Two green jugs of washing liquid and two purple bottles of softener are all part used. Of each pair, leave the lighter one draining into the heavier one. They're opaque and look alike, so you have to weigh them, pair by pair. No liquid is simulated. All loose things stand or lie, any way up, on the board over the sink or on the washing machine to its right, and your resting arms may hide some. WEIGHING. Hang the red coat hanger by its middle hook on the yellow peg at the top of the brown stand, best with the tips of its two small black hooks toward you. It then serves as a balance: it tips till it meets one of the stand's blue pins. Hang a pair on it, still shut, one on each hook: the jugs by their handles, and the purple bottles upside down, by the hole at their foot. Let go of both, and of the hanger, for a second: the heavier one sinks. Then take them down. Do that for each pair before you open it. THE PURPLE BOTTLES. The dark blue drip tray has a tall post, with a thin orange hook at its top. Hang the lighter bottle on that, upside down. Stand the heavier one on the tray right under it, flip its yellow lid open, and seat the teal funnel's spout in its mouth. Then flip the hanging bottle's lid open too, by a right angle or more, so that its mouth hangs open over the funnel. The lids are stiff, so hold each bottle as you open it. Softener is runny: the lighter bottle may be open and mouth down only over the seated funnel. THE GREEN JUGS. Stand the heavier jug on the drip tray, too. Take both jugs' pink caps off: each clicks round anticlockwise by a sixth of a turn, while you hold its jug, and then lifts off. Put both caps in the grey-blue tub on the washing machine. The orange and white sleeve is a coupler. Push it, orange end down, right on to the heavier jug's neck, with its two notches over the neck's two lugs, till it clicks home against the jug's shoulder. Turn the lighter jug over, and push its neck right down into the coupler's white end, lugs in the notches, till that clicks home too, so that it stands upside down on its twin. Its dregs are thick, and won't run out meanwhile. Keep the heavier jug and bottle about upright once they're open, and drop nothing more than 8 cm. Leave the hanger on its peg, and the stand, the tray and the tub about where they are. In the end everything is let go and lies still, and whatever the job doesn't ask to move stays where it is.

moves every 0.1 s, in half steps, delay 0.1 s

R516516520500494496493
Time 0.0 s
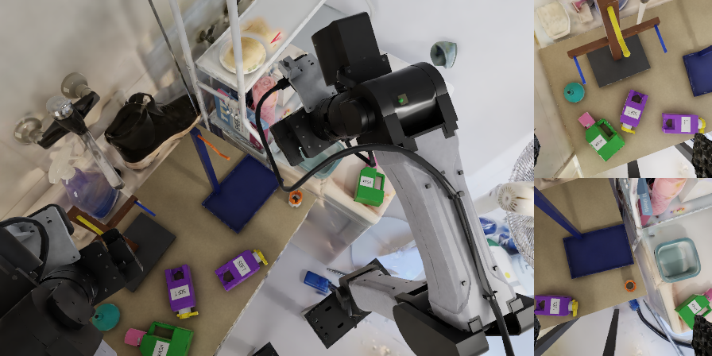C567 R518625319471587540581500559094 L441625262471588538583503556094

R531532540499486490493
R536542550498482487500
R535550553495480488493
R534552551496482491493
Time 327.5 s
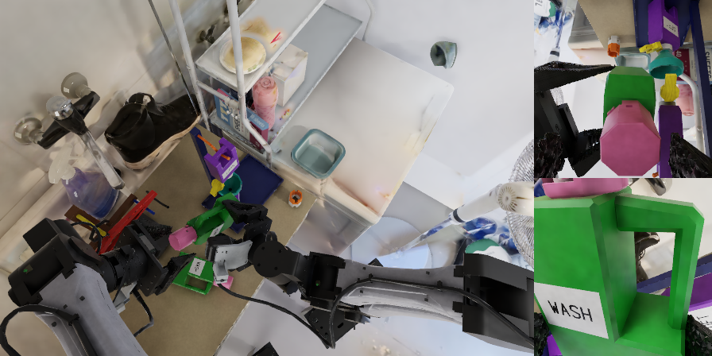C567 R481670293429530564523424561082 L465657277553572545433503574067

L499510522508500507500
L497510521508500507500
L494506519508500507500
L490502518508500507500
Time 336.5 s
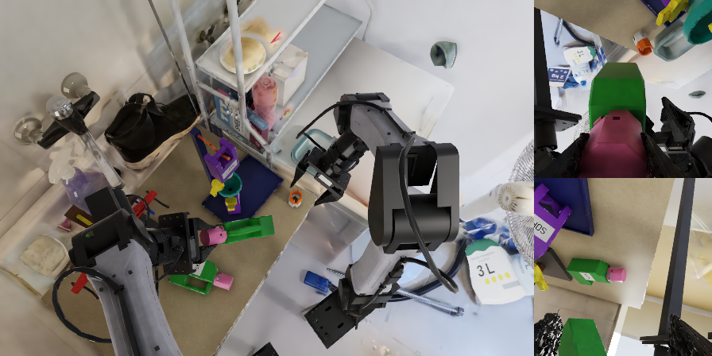C567 R525686312448578465576524440067 L479664282554578530495467594032

R493486462432532511500 L516522495526552535490
R491488467437532511500 L516522495526552535490
R490490472440532510500 L515522494526552535490
R484490471451524510500 L515522494529552534490
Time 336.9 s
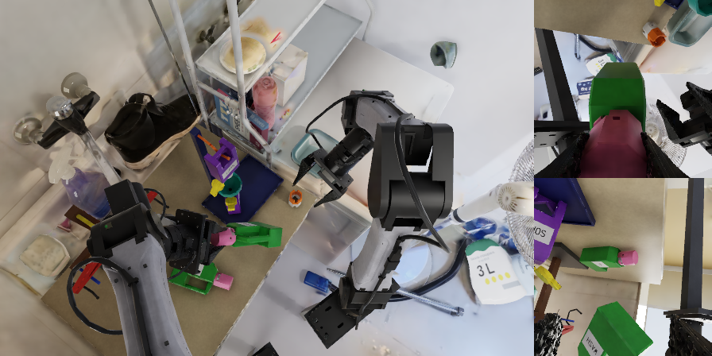C567 R525687312440569459567515427067 L483666282553581526518460590032

R478490465464516507500 L513522493529552534490
R473486462471510507500 L512522495529552534490
R472490459475508504500 L512520495529552534490
R472492455477506505500 L512520495527554533490
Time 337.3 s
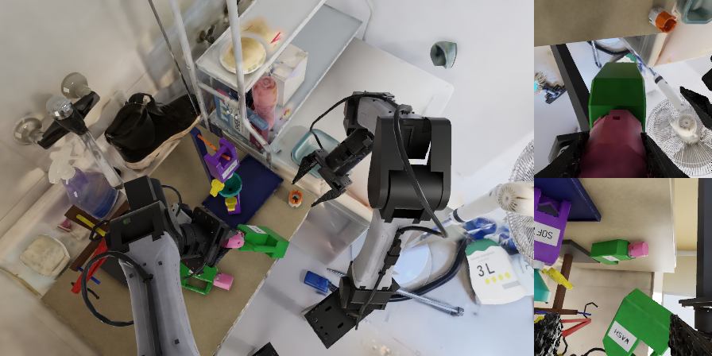C567 R524688313435564459561511421067 L487669282551583521543454578032

R472496455479504505500 L512520495528554532490
R477494460482502504500 L509520496528554532490
R479492463485502503500 L509520496529554530490
R483490465485502503500 L508520498531554531490
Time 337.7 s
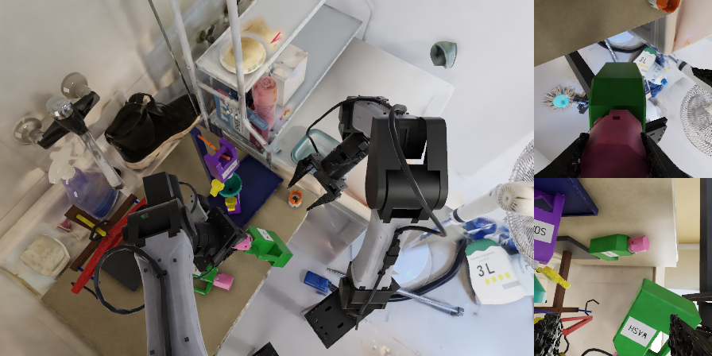C567 R522689311434562457560509421067 L491671282549586517564452559032

R487490465485502503500 L510518499531554531490
R490488469486502501500 L509518500531554531490
R490488469486502501500 L507516504531552531490
R491488467486502501500 L505516507534552530490
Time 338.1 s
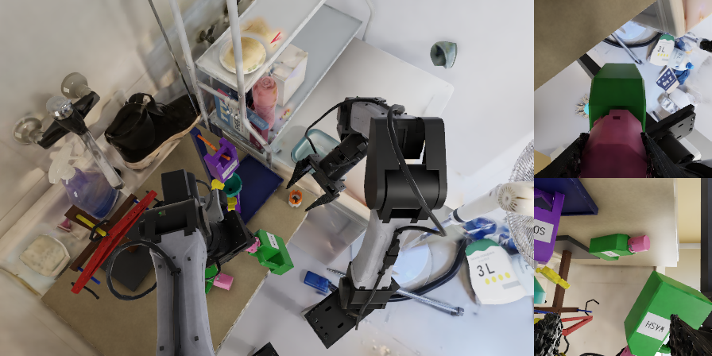C567 R521689310434562457560508421067 L495673281546588513580452536032

R491488467486502501500 L504514509534552530490
R492486473487502502500 L504514514534552530490
R494486483492502502500 L505512516536552529490
R496488486493500501500 L503512520536552529490
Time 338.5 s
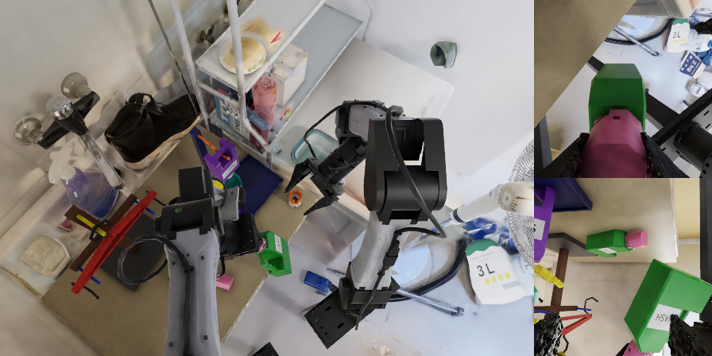C567 R520688308434560456559507420067 L499674282543590512590456506032

R498490487493500501500 L501512523536552529490
R499494490493500501500 L501512528536552529490
R501496494 L501512530536552529490
R502498496 L501512535536552529490
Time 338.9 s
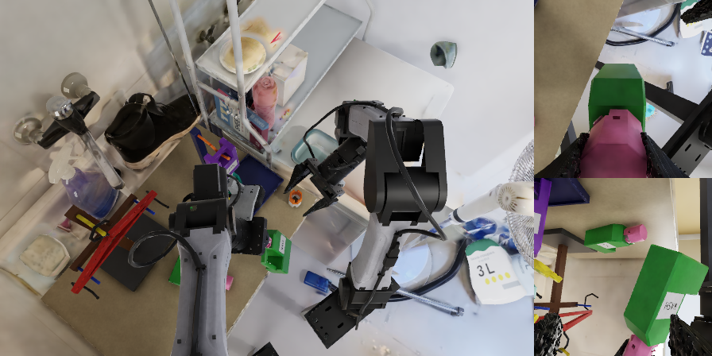C567 R520687307433559454559505420067 L501675284540591513591463482032

L501514539536552529490
L502514542536552529490
L502516547535550531490
L502516551535548531490
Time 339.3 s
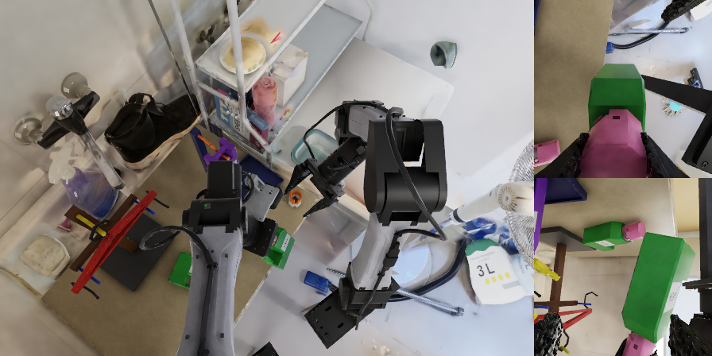C567 R520687306433558453559504420067 L504676286537592514585473456032

L501514553536548529490
L494508549532534525490
L494504549530530524490
L494502549530528524490
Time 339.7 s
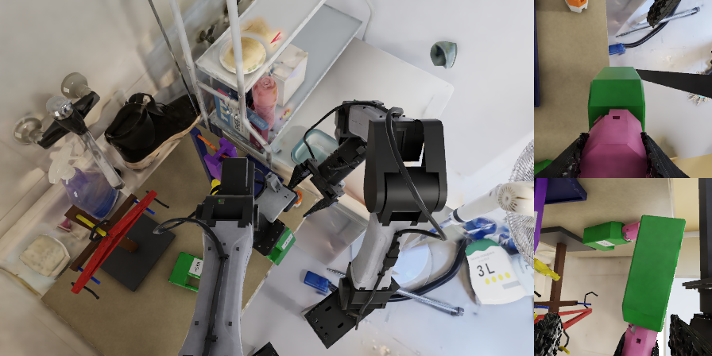C567 R520687306433558453559504420067 L507679289533593516575484436032

L498502549530528524490
L493500546526522519490
L493498546526520519490
L493498546526520519490
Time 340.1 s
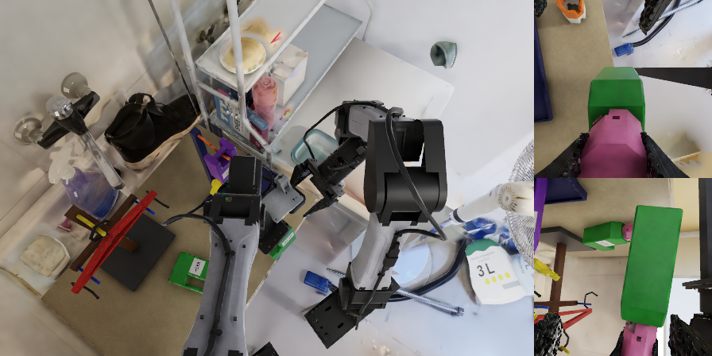C567 R520687306433558453559504420067 L508680290532593516568489427032

L496500548528522520490
L497500546526520519490
L494498545524514515490
L489494540522508514490
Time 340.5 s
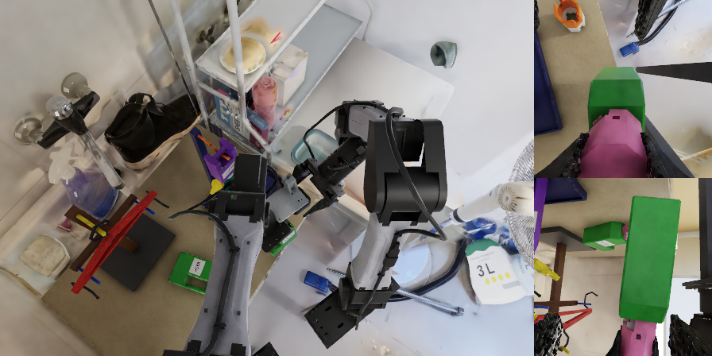C567 R520687306433558453559504420067 L510681292531594517561494421032

L488492539520504513490
L487492536520502513490
L489492537518502512490
L489492533518500510490
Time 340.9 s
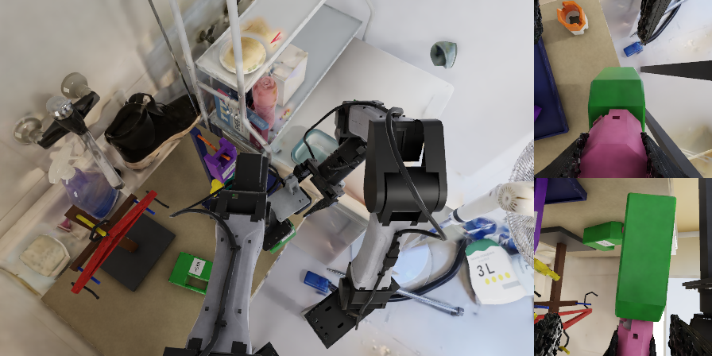C567 R520687306433558453559504420067 L509681294529594519559499419032

L493494526514500508490
L496496516509500505490
L498498508
hold
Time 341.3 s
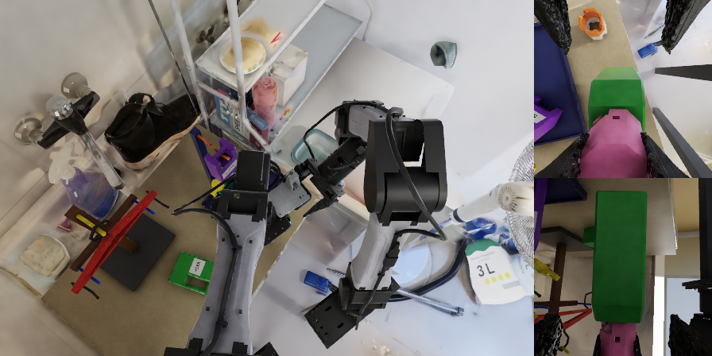C567 R520687306433558453559504420067 L508680297526594525558505419032

hold
hold
hold
hold
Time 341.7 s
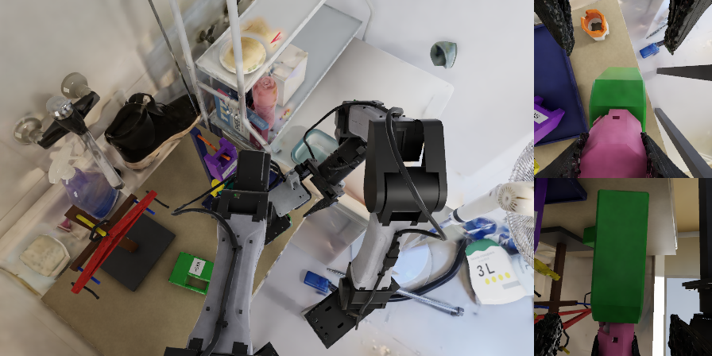C567 R520687306433558453559504420067 L508680297525594525558506419032

R488516498502500496500
R472530496504502493500
R462540486504502493500
R456542485505502496500
R463532489505504498500
R469524494504504500500
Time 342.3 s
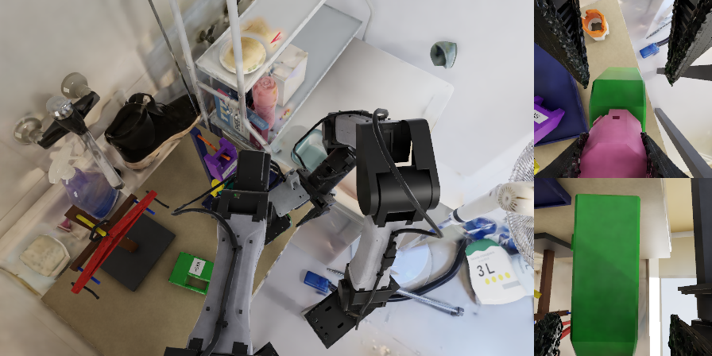C567 R515692301437559450562500422067 L508680297525594525558506419032

R478512502506506501500
R484506507506506501500
R489502512506506501500
R491500513508506502500
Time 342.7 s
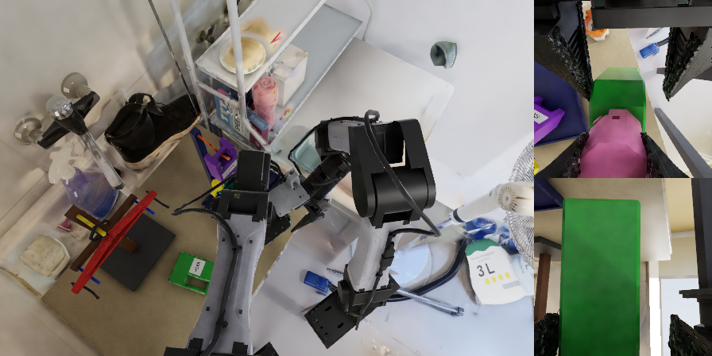C567 R513695299437559450562499421067 L508680297525594525558506419032

R491498511508504502460
R491498511506504501460
R493496508506502501460
R495496504504502500460
